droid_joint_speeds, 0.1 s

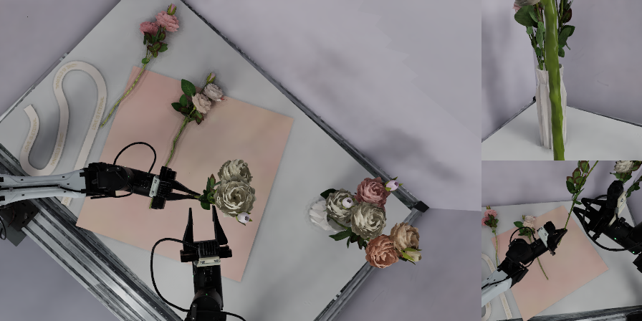R joints 36 87 78 14 -9 9, 384 -85 445, 70 71 8, -71 69 16, 44. L joints -43 112 77 38 20 -2, 390 -39 293, 46 -89 3, -89 -46 -3, 4. Camera 460 -122 1350, 6 5 -100, 66 -75 0

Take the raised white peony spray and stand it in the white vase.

[0.00, 0.10, 0.10, 0.00, 0.00, 0.00, 0.54, 0.00, 0.00, 0.00, 0.00, 0.00, 0.00, 1.00]
